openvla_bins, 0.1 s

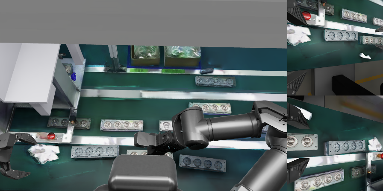R -27 241 1068, -53 38 76, 1 -89 45, 77. L -423 250 980, 50 40 76, -4 89 -45, 108. Camera 1155, -1 -45 -90

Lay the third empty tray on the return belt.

107 126 129 126 129 125 184 128 128 128 128 128 128 255
